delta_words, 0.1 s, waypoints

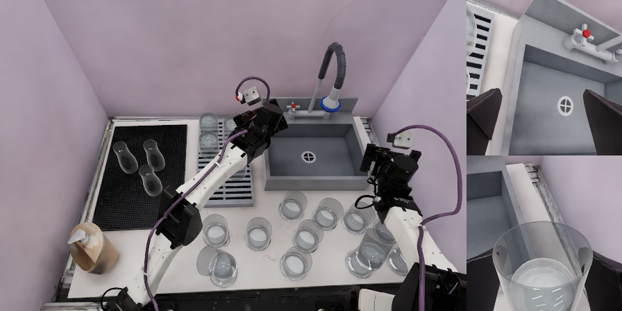R 483 721 493, 37 25 89, 93 -18 -33, 76. L 117 703 622, 10 41 91, 87 -48 12, 85. Camera 934, 1 82 57, 100 -1 0

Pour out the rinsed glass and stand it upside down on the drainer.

R left 19 up 40 away 30 tipaway 8 cw 4 tipright 2 close 42 L right 14 up 3 away 7 tipnear 1 cw 2 tipright 9 open 1
